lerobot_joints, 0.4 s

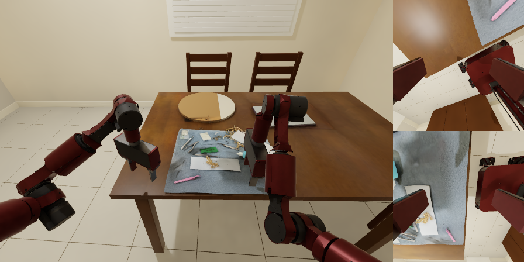R joints 151 -112 -74 -73 -31 128 83, 546 -197 112, 1 1 -100, -100 3 -1, 92. L joints -139 -90 142 -90 -43 118 -33, 553 202 111, -1 -1 -100, -50 -86 1, 92. Torso joints 502. Base. Camera 91 0 662, 79 0 -61, -1 -100 -1
{"right_j1.pos": 150.7, "right_j2.pos": -112.0, "right_j3.pos": -74.1, "right_j4.pos": -72.8, "right_j5.pos": -31.4, "right_j6.pos": 127.9, "right_j7.pos": 82.6, "right_grip.pos": 100, "left_j1.pos": -138.9, "left_j2.pos": -90.3, "left_j3.pos": 141.8, "left_j4.pos": -90.4, "left_j5.pos": -42.8, "left_j6.pos": 118.2, "left_j7.pos": -33.2, "left_grip.pos": 100, "t1.pos": 502.0, "forward.pos": 0.0, "left.pos": 0.0, "turn_left.pos": 0.0}

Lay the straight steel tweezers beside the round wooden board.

{"right_j1.pos": 150.7, "right_j2.pos": -112.0, "right_j3.pos": -74.1, "right_j4.pos": -72.8, "right_j5.pos": -31.4, "right_j6.pos": 127.9, "right_j7.pos": 82.6, "right_grip.pos": 100, "left_j1.pos": -138.9, "left_j2.pos": -90.3, "left_j3.pos": 141.8, "left_j4.pos": -90.4, "left_j5.pos": -42.8, "left_j6.pos": 118.2, "left_j7.pos": -33.3, "left_grip.pos": 100, "t1.pos": 502.0, "forward.pos": 19.9, "left.pos": -2.4, "turn_left.pos": 0.0}
